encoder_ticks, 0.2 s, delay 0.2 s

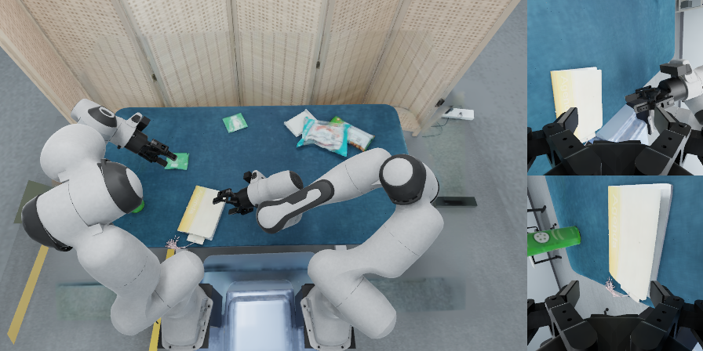R joints -46 54 68 -156 -19 189 -10, 327 130 124, -4 79 -61, -17 -61 -78, 79. L joints 41 13 -15 -116 -32 91 8, 457 318 240, -21 -74 -64, -18 -62 77, 85. Camera -106 -22 1211, 46 0 -89, 0 -100 0
1522,2668,2827,275,1828,4194,1939,79,2510,2200,1874,729,1684,3088,2137,85

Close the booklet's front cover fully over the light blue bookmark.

1480,2654,2868,260,1828,4172,1954,79,2510,2200,1875,729,1684,3088,2137,85
